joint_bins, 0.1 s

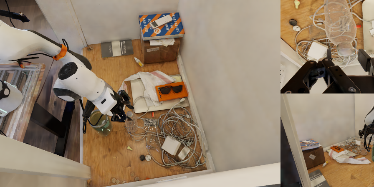R joints -7 20 -3 -126 1 179 0, 682 -112 194, 54 -9 -84, 16 99 0, 51. Camera 731 -393 946, -1 45 -89, 100 2 0

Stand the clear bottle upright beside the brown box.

129 128 127 128 128 128 128 79
